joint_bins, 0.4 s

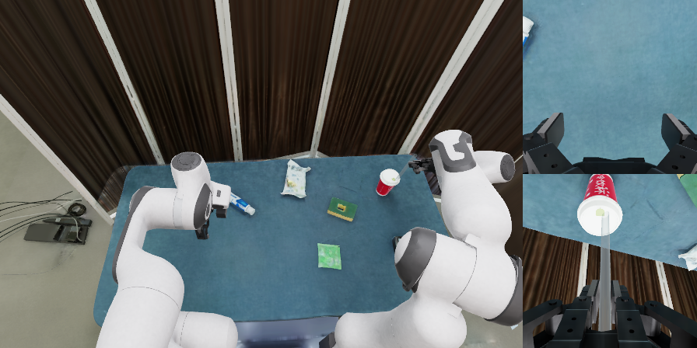R joints -14 3 -14 -123 53 138 45, 588 -463 291, 57 30 -77, -45 89 2, 12. L joints -1 -40 1 -154 0 112 45, 325 247 297, -2 -1 -100, -100 1 2, 85. Camera -95 50 1224, 55 3 -83, 4 -100 -1

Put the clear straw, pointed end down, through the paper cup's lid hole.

128 131 128 129 131 129 125 36 128 128 128 128 128 128 128 255
